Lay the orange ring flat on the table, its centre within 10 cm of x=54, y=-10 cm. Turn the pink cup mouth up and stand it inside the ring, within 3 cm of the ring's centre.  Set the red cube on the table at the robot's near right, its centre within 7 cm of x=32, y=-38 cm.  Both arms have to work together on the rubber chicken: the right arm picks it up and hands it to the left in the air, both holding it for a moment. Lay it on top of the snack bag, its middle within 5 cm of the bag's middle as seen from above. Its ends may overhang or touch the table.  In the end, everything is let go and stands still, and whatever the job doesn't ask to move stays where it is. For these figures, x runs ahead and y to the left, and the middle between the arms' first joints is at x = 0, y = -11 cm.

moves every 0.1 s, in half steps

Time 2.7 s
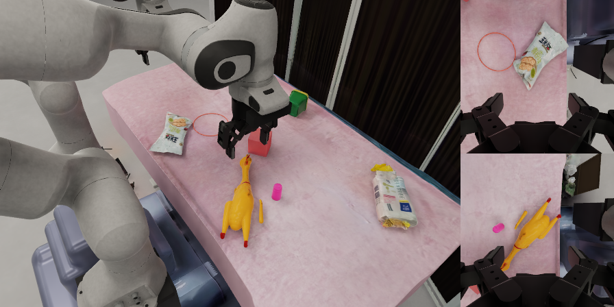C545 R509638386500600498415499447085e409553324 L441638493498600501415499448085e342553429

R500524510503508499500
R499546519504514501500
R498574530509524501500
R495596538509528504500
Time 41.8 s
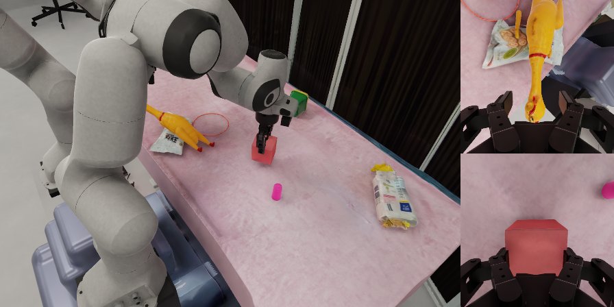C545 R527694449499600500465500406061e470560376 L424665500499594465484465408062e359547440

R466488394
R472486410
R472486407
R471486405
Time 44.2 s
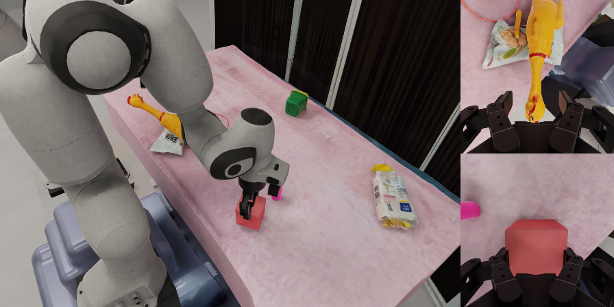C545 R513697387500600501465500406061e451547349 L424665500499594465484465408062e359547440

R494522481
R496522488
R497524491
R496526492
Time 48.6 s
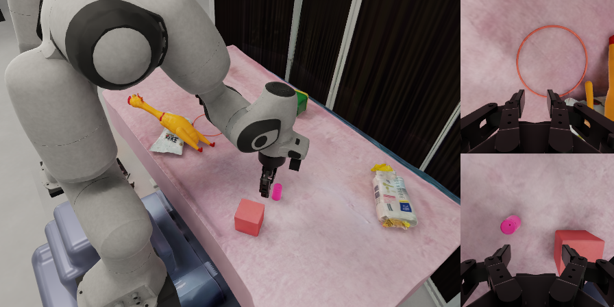C545 R527689402499600500467500406068e455548354 L473693515502600493471494404031e401553468

R549510546 L554538520509504504500
R542506538 L546532517508504506500
R535504534 L539526517507504505500
R531500529 L535524517507502505500
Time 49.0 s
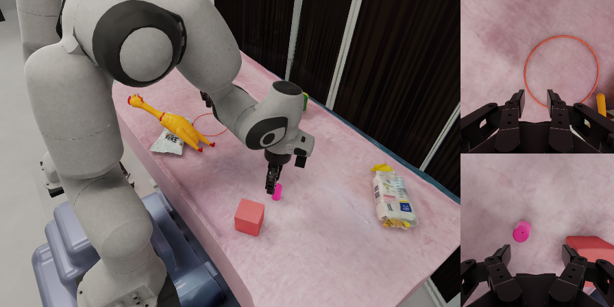C545 R531691406499600500467500406068e460550358 L479697517501600496470497405031e406556470

R528498527 L530522516508502503500
R526498525 L527520514508502503500
R526496525 L525520513507502505500
R525496524 L525520513507502505500
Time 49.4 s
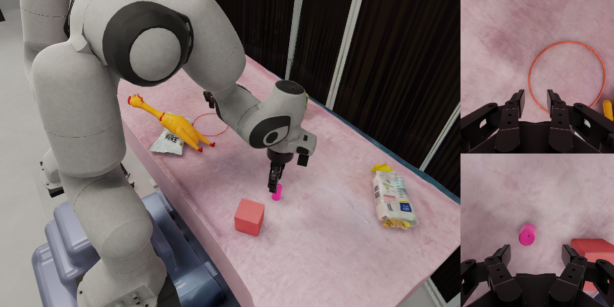C545 R533692408499600500467500406068e462551359 L482698517502600498469498405031e408558471

R522496520 L520518514505502503500
R519494518 L515516513505502503500
R517494514 L511514512505502503500
R514492512 L508510510504502505500
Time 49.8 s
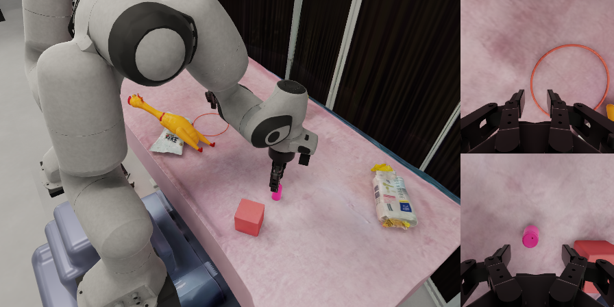C545 R534692409499600500467500406068e463551360 L483699518502600498469499405031e410559472

R514492512 L508510510504502505500
R512490511 L506508509504502505500
R510492510 L505508506
R507494505 L504506505
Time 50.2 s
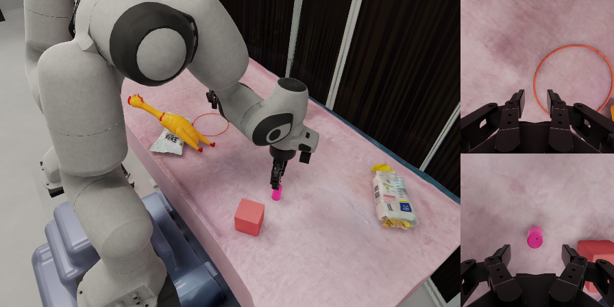C545 R535691411500600501465501406068e464551360 L484700519501600500468500405031e411560472

R504498498 L502504501
R502500494
R500500493 L496498499
R499500494 L496496499
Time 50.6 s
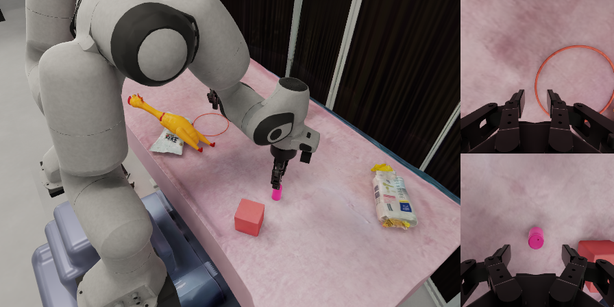C545 R536691411500600501464501407068e464552361 L484701519500600500468500405031e412560472

L497496498
L497496498
L497496498
L497496498
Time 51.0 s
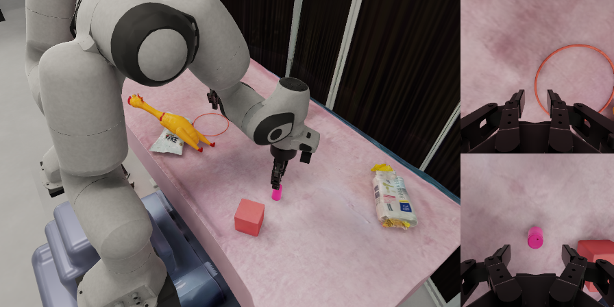C545 R535691411500600500465500406068e464552360 L484701519500600500468500405031e412560472

L498496499
L498496499
L498496499
L498496499
L498496499
hold
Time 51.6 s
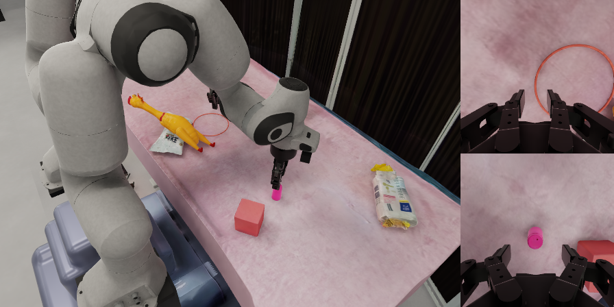C545 R535691410500600500465500406068e464552360 L484701519500600500468500405031e412560472

hold
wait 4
L500520500
L502540501
L503554502
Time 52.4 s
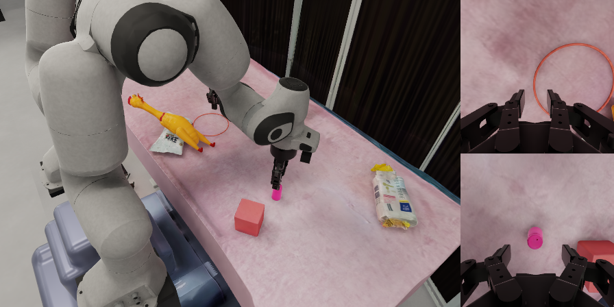C545 R536691410500600500465500406068e464552360 L483701519499600499468499405031e412561473

L508566506
L512566508
L515560510
L516544511
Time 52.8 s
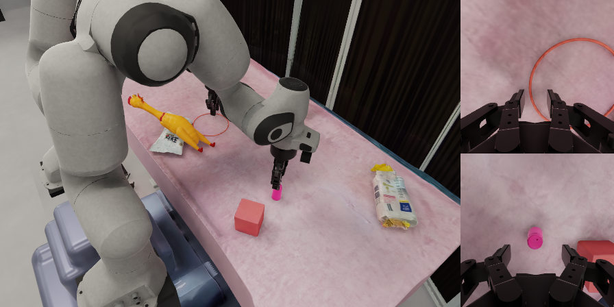C545 R536691410500600500465500406068e464552360 L482708518497600499468498405031e415563474

L521530512502500494500
L521520512502500494500
L521514512502500494500
L521514512502500494469
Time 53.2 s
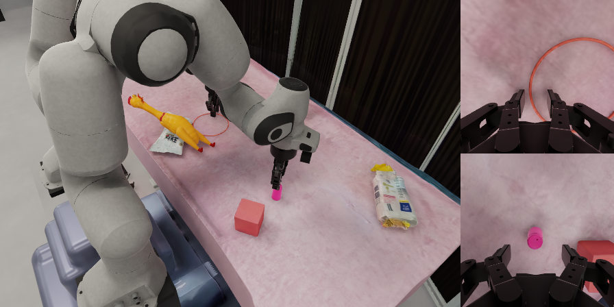C545 R536691410500600500465500406068e464552360 L482710518498600499468498405029e416564475

L519514511502500494469
L516514509501500496472
L511512505499500497481
L508508503499500497490
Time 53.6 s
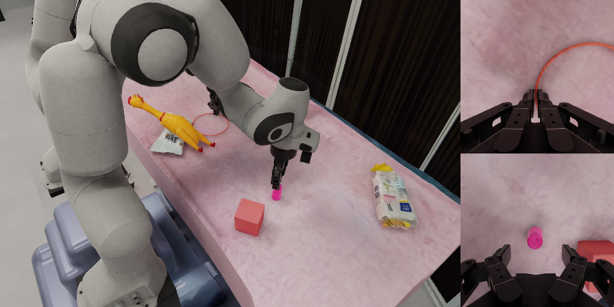C545 R536691410500600500465500406068e464552360 L484711520499600500468500405005e417565476

L504506501498500499495
L503506499498500499495
L503506499498500499495
L503506499
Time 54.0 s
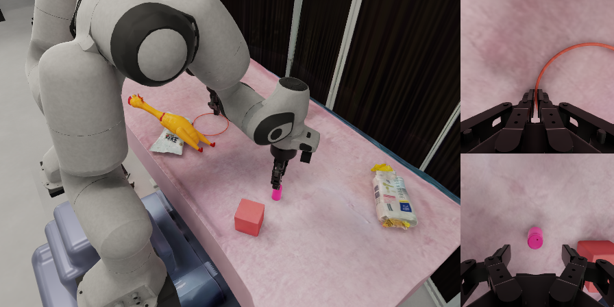C545 R536691410500600500465500406068e464552360 L484711520500600500469500405005e417566476

L503506499
L503506499
L503506499
L516500501
L530494506
L543480508
L549468507
L544456504
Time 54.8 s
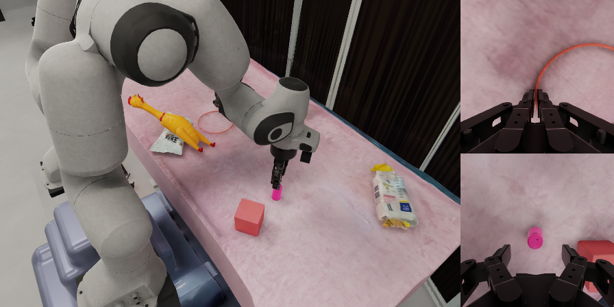C545 R536691410500600500465500406068e464552360 L490709522502600501468502405005e419567477

L536450501
L521462495
L507474490497498505495
L495482487498498506495
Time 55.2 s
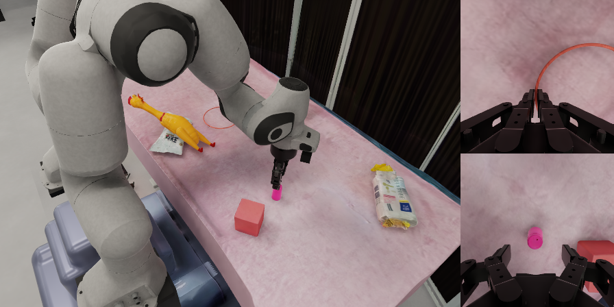C545 R536691410500600500465500406068e464552360 L495705524502600501467502406005e419567476

L491486484498496506495
L490488486498496506495
L490488486498496506495
L490486490
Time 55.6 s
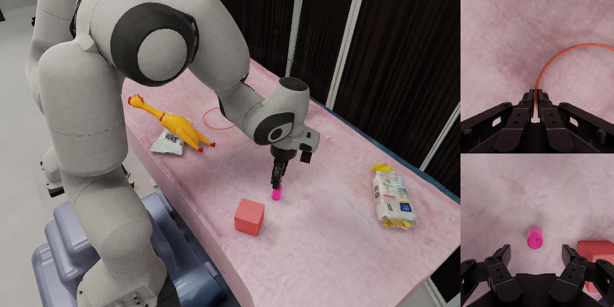C545 R536691410500600500465500406068e464552360 L495705522501600500468500405005e419567476

L492486494
L493486500
L494490501
L494496501
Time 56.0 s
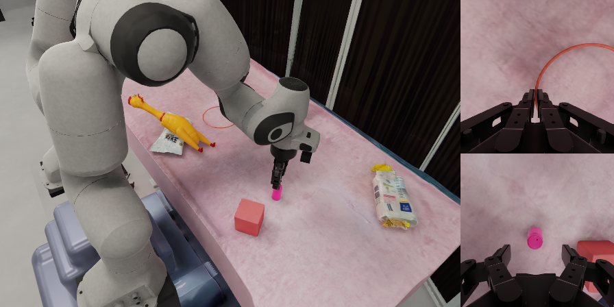C545 R536691410500600500465500406068e464552360 L495703522500600500469500405005e418566475

L496500499
L495504497
L496504495
L498502496
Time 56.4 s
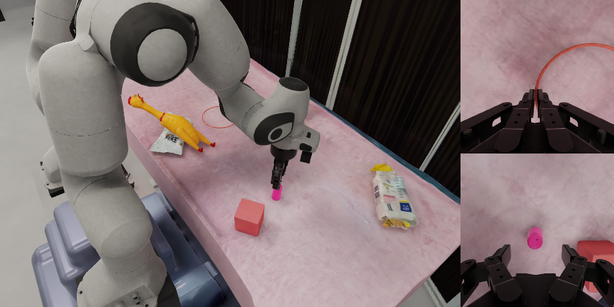C545 R536691410500600500465500406068e464552360 L494704522499600500469500405005e418566475

hold
hold
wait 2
L516500484
L532502468
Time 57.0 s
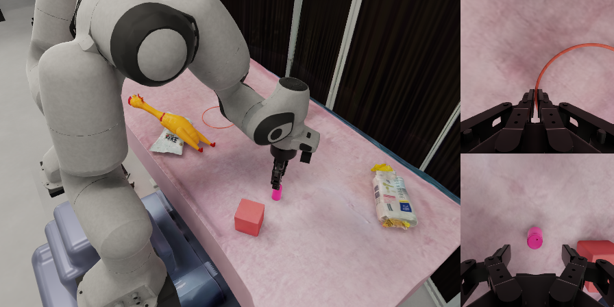C545 R535691410500600500465500406068e464552360 L494703521499600500469500405005e418566474

L549502446
L564502432
L569502431
L573504434
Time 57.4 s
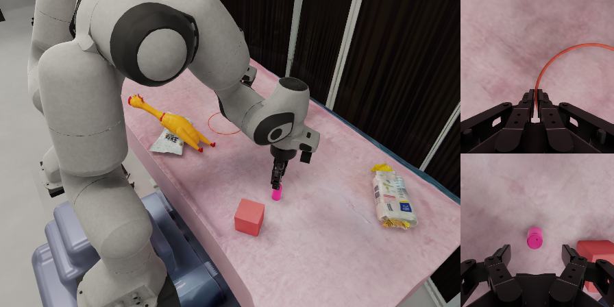C545 R535691410500600500465500406068e464551360 L502702510500600501469501405005e420566470

L573508436
L570512441
L571516440
L571518442
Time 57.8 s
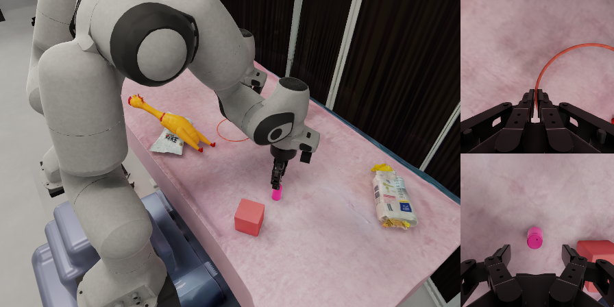C545 R535691410500600500465500406068e464551360 L510701500501600501469501405005e423567466

L568518447
L555518463
L545526473
L539532483
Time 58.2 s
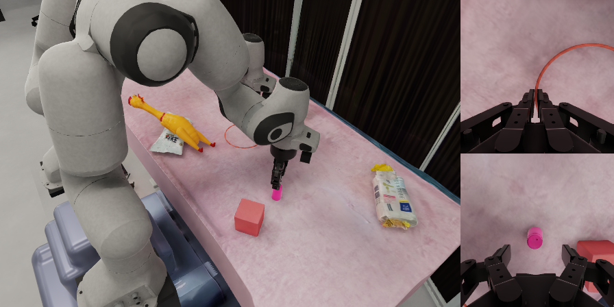C545 R535691410500600500465500406068e464551360 L517702492501600500469501405005e427569464

L534536487
L531536490
L528534490
L525532495
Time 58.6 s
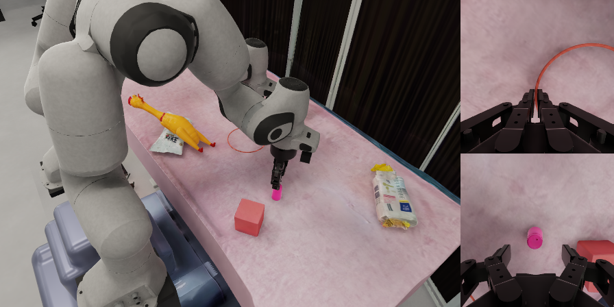C545 R535691410500600500465500406068e464551360 L519705489501600500469500405005e429571464

L520532499
L517534504
L515536506
L515532506
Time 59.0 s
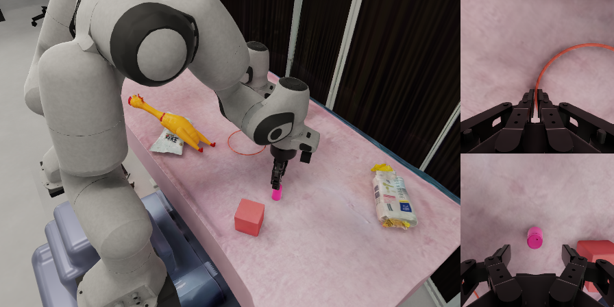C545 R535691410500600500465500406068e464551360 L520708489500600500469500405005e431573464

L517526507
L517520507
L520516506
L519516508
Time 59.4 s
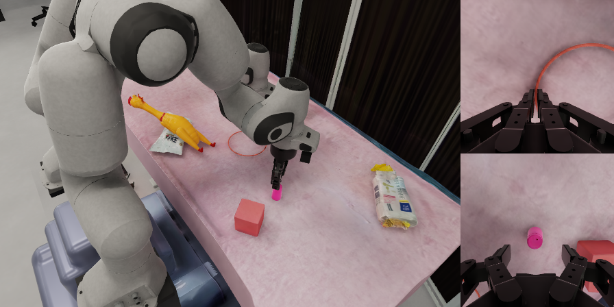C545 R535691410500600500465500406068e464551360 L520709489500600500469500405005e431574464

L515514506
L511512505
L505508503
L503502502
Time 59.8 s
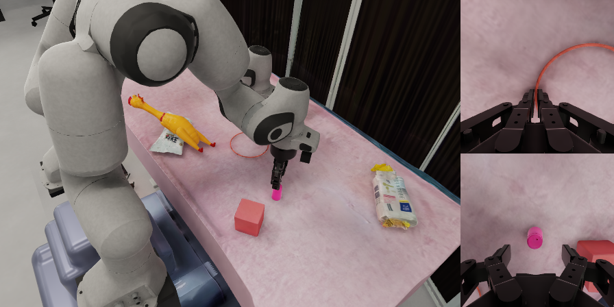C545 R535691410500600500465500406068e464551360 L522711489500600500469500405005e433576465

hold
L497496501
L497498501
L497498498
L497498498
L497498498
L497498498
L496498499
L496498499
L496498499
L496498499
L496498499
L496498499
L496498499
L497496501
L498496499
L498496499
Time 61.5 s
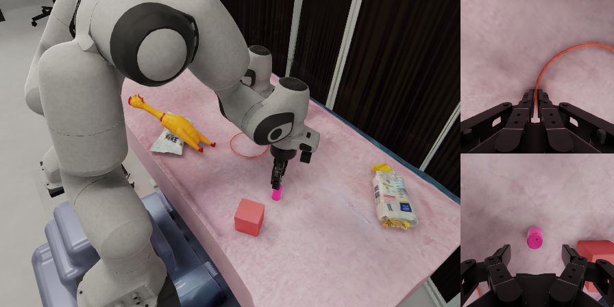C545 R535691410500600500465500406068e464552360 L522711490500600500469500405005e433576465

R503520502 L498496499500500500517
R505542503 L500498500500500500517
R507560505 L500474500500500500516
R508572506 L500450500500500500508
